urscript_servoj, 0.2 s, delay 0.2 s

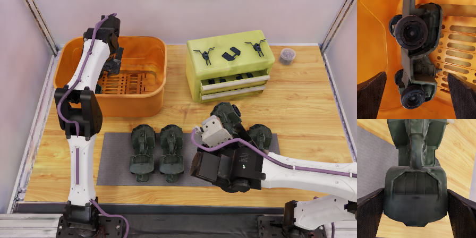R joints 76 74 61 -60 59 32, 189 -125 199, 86 -7 -50, 25 -80 55, 78. L joints -6 137 134 -62 -29 4, 526 335 134, 41 44 -80, 3 -88 -47, 84. Camera -183 21 969, 51 2 -86, 1 -100 -1
servoj([1.3256, 1.2995, 1.0669, -1.0434, 1.0231, 0.5650]) # right
rq_move(20) # right
servoj([-0.1072, 2.3844, 2.3433, -1.0855, -0.5090, 0.0785]) # left
rq_move(4) # left

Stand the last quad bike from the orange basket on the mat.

servoj([1.2506, 1.1945, 0.9866, -0.9800, 0.9222, 0.8878]) # right
rq_move(69) # right
servoj([-0.1052, 2.3897, 2.3636, -1.0981, -0.5081, 0.0753]) # left
rq_move(1) # left
